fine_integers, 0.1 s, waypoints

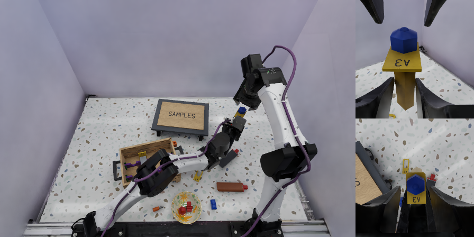R 434 -284 281, 50 -29 -82, -58 -81 -6, 45. L 417 -270 191, 83 -54 18, -54 -84 -2, 30. Camera -110 21 871, 62 -2 -78, -2 -100 2
43447,-28384,28116,27325,-8968,8912,4516,41672,-27048,19134,17005,-5219,20539,2990

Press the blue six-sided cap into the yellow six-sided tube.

41432,-29353,29116,27903,-6111,7467,4719,42187,-26056,17634,18154,-5761,19528,0
